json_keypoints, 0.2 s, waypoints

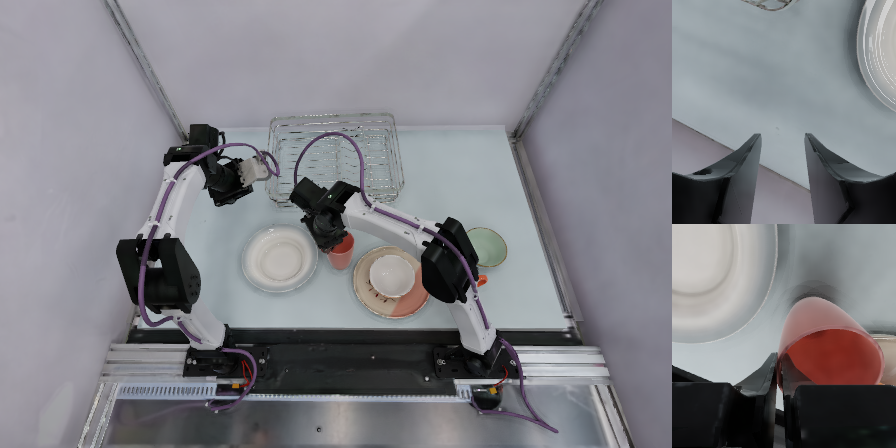R 265 59 106, 24 19 -95, 53 -85 -4, 4. L 389 310 176, 39 -22 -89, -89 -34 -30, 37. Camera -176 11 955, 52 2 -86, 1 -100 -2
{"right": {"points": [236.7, 36.7, 220.1, 258.6, 69.6, 106.2, 271.2, 49.4, 105.2]}, "left": {"points": [342.3, 336.5, 283.1, 363.7, 300.6, 167.1, 414.2, 319.6, 184.4]}}

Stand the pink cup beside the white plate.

{"right": {"points": [239.2, 39.9, 217.3, 272.9, 70.4, 105.8, 283.0, 53.1, 106.0]}, "left": {"points": [342.3, 336.5, 283.3, 363.4, 300.2, 167.3, 414.4, 319.4, 184.7]}}
